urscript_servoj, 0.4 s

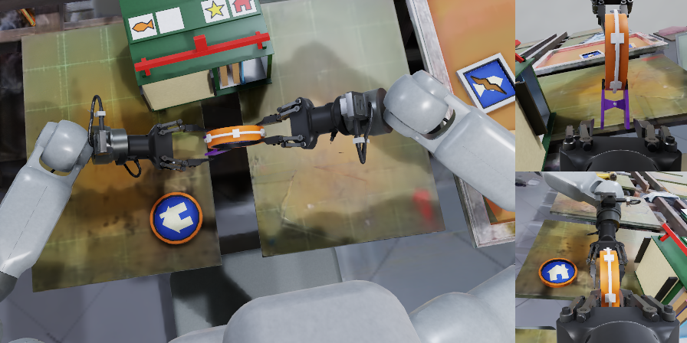R joints -3 19 -28 116 48 -26 -50, 420 -54 185, 16 79 -59, 98 -7 18, 27. L joints 14 -37 30 -89 -37 -5 60, 449 49 72, -2 -93 -38, -98 9 -16, 60. Camera 112 5 1153, 24 -4 -97, -18 -98 0
servoj([-0.0466, 0.3323, -0.4881, 2.0256, 0.8292, -0.4512, -0.8642]) # right
rq_move(177) # right
servoj([0.2514, -0.6426, 0.5189, -1.5458, -0.6529, -0.0953, 1.0416]) # left
rq_move(83) # left

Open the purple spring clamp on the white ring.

rq_move(255) # right
servoj([0.2552, -0.6462, 0.5209, -1.5379, -0.6493, -0.1038, 1.0425]) # left
rq_move(118) # left
